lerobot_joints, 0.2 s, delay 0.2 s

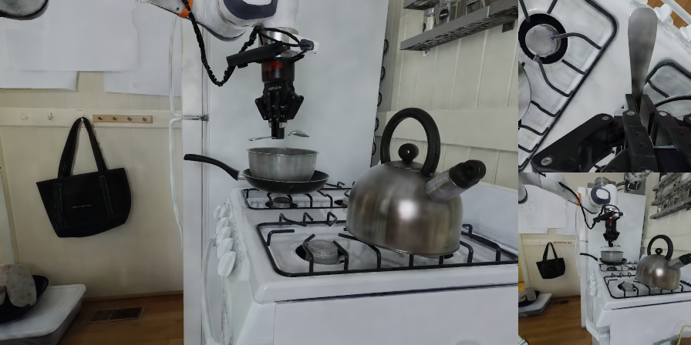R joints -19 16 -21 -85 4 101 -21, 513 -397 225, 1 -4 -100, 35 94 -3, 10. Camera -108 -661 251, 88 44 -17, 45 -89 4
{"j1.pos": -19.2, "j2.pos": 15.7, "j3.pos": -21.2, "j4.pos": -85.3, "j5.pos": 4.2, "j6.pos": 101.5, "j7.pos": -20.8, "grip.pos": 11}

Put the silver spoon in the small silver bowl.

{"j1.pos": -15.1, "j2.pos": 24.9, "j3.pos": -16.6, "j4.pos": -72.0, "j5.pos": -8.6, "j6.pos": 97.7, "j7.pos": -44.7, "grip.pos": 0}
